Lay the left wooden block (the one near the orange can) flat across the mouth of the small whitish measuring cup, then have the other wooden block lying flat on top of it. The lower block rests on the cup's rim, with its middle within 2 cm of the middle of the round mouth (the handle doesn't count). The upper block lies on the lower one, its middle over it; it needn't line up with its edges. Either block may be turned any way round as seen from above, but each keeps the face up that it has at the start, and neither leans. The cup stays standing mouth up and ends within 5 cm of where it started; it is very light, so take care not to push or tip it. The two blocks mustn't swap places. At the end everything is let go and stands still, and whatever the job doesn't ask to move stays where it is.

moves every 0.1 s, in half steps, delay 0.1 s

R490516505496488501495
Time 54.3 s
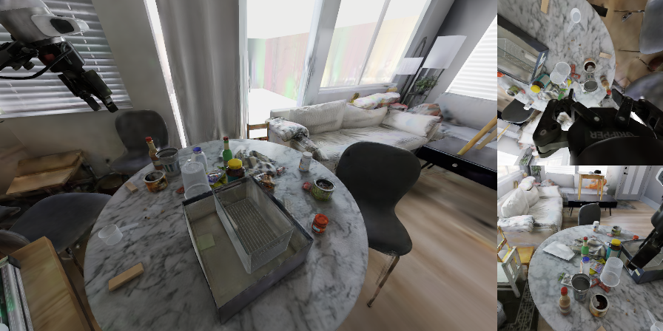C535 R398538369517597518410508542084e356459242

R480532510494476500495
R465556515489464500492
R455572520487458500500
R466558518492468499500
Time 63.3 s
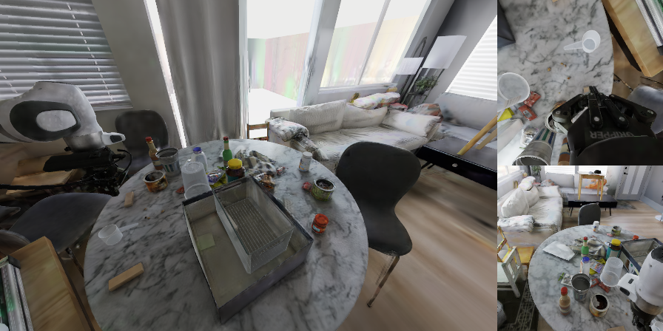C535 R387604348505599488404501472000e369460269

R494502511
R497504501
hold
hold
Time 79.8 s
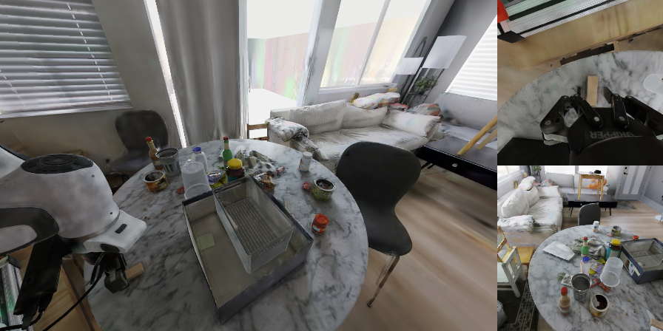C535 R422622291491599491438501579052e380459263

R504506501502498501460
R500502500502500501460
R500498500502500501470
R497496501500500500477
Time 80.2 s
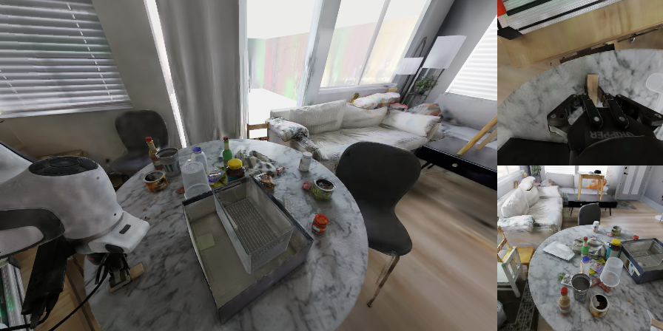C535 R423624291490599491438501578024e382460264

R495472502500494500477
R494448504500486500477
R482414515500472500490
R470384523500462500490
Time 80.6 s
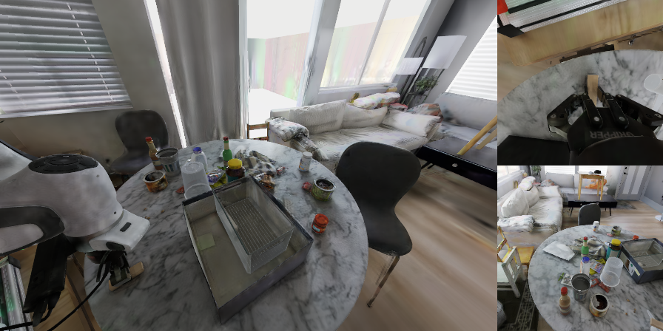C535 R423622292490599491435500576024e379460262

R448372543501454498490
R431370556499450496490
R421396559499452496490
R420422556499456496490
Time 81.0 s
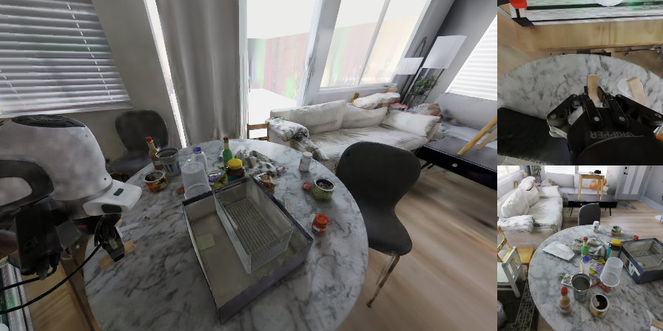C535 R416605302492599489417499556024e364458249

R425444549499462497490
R425470548498464499490
R431488545496466499490
R439498544496470499490
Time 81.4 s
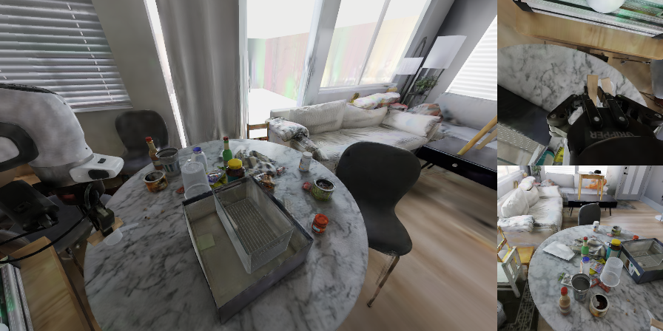C535 R406600311495599490409500541024e357459242

R457500531496478501490
R470512525496480501490
R480520520496480501490
R482526519496480499490
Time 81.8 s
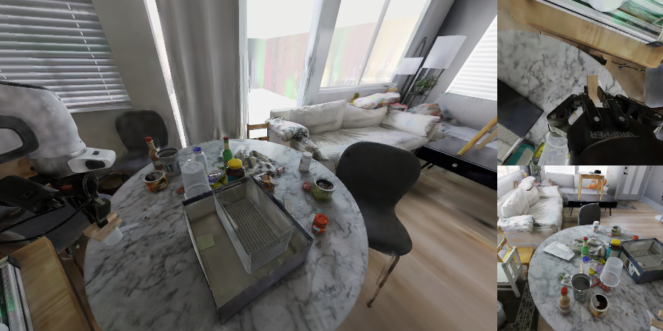C535 R399600316497599488404500528024e358459243

R485528518498482499490
R488524515498486499490
R494516511498490499490
R497514508499494497490
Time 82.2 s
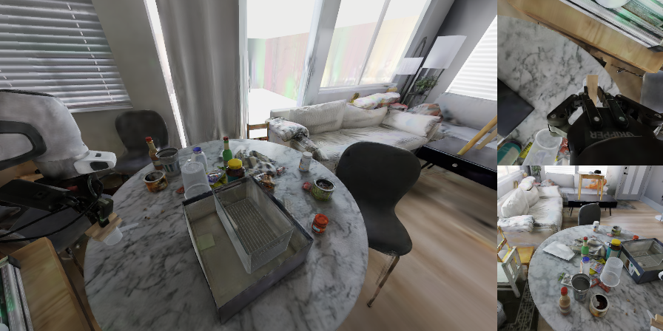C535 R396604318497599488402500520024e361458248

R500514506
R500518506499496497490
R501520504
R501516503
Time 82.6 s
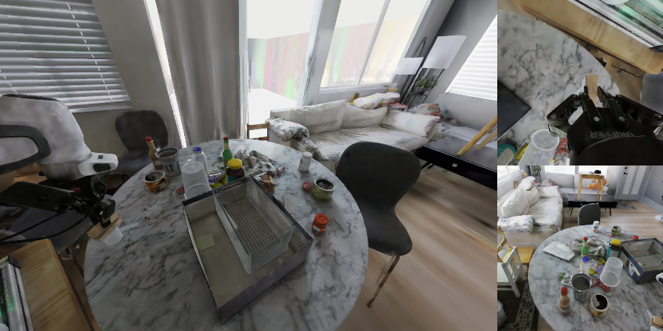C535 R395606319497599488402499518024e363458251

R501510503
R501504503
hold
R504498501
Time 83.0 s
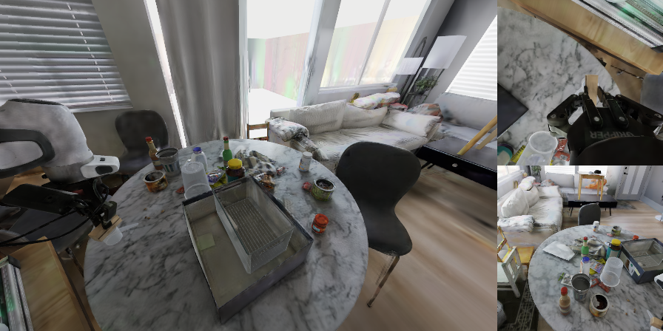C535 R395608319497599487402499517024e364458253

R505498498
R508498496
R508498496
R505498498
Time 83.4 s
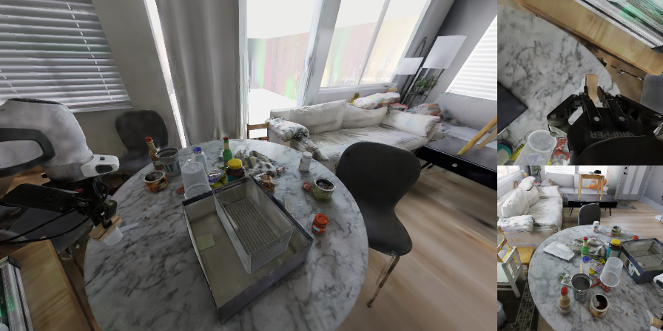C535 R395608320498599487401500516024e364458253

hold
hold
hold
hold
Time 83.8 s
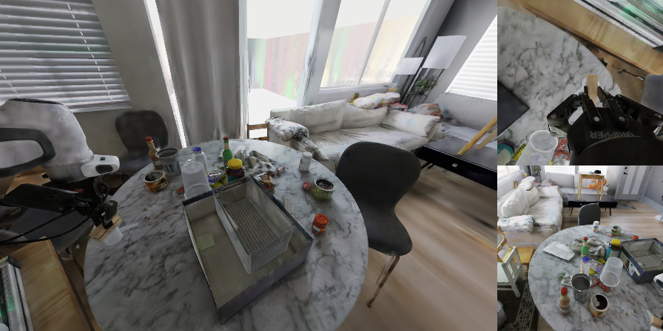C535 R396608320498599487401500517024e364458253

hold
R501498498500498500530
R501498498500498500530
R500496500500498500529
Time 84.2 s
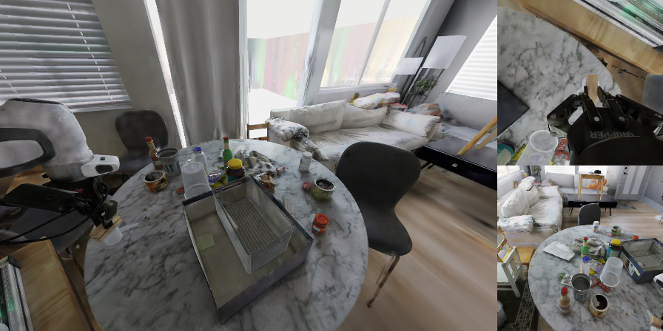C535 R396608320498599487401501517028e364458253

R498496499500498500520
R498470499500498500511
R499444497
R497406497500498500519
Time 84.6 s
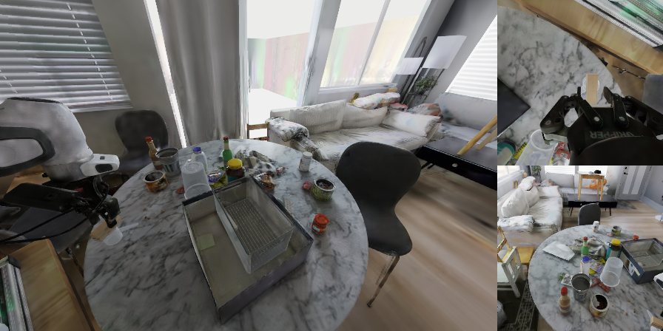C535 R396606320499599487401501517053e363458252

R495378496500498500519
R493370495502498501531
R490372492501498503523
R486402491502498505514
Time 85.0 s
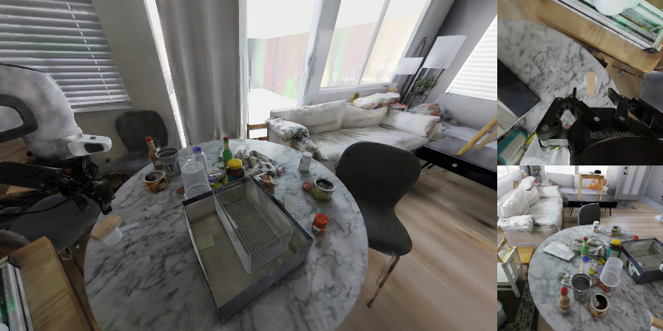C535 R397589320501599486402504518080e355460238

R486430493502496505500
R485464495502496507500
R484484496499496508500
R484496496498496510500
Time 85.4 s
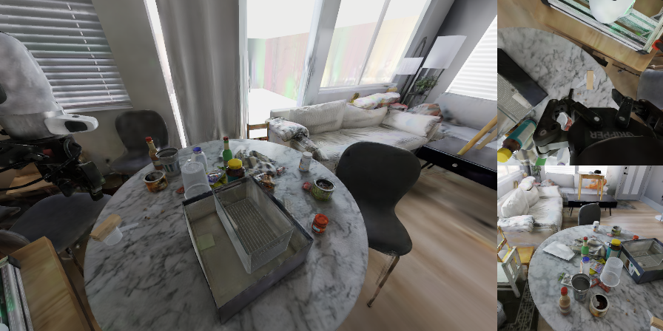C535 R398580320503599488402505518084e350463230

R484500498498496510500
R484500498498496510500
R484500498498496510500
R487500502499496508500
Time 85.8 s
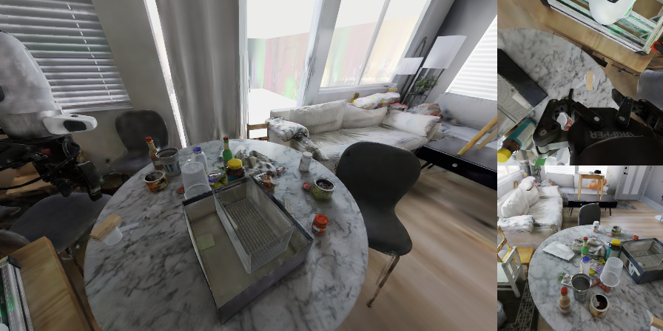C535 R397580319501599487402504517084e350463229

R490500505500498506500
R492500504
R497502503
hold
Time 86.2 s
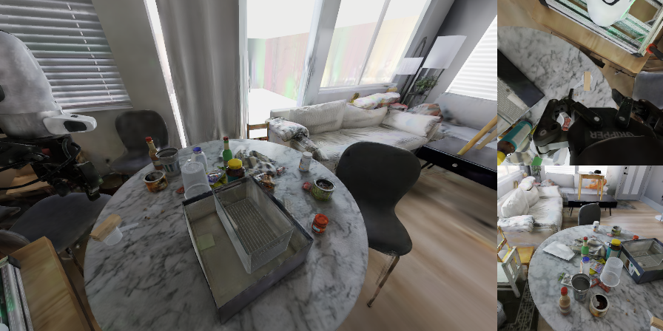C535 R396580319499599487401501516084e351463229

hold
hold
hold
hold
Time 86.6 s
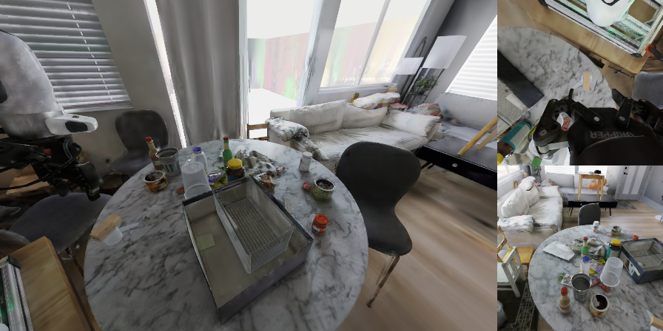C535 R395580319499599487401501516084e352463229

hold
hold
hold
hold
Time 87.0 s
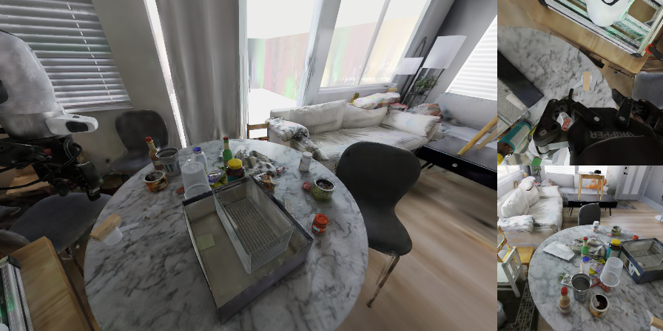C535 R395580319498599487401501516084e352463229

hold
hold
hold
hold
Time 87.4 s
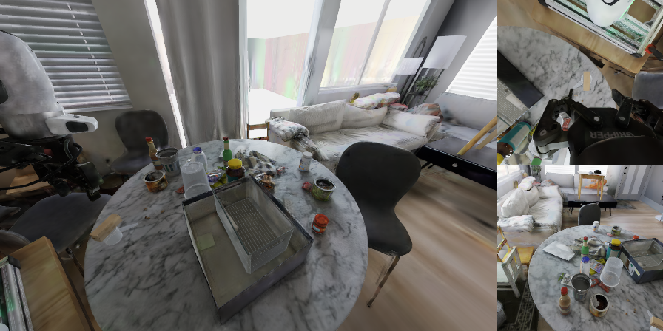C535 R395580319498599487401501516084e352463229

hold
hold
hold
hold
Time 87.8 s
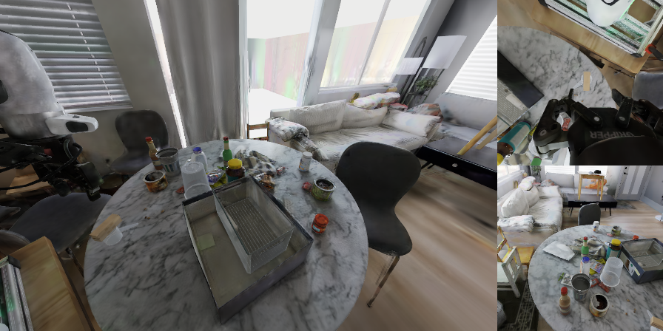C535 R395580319498599487401501516084e352463229

done
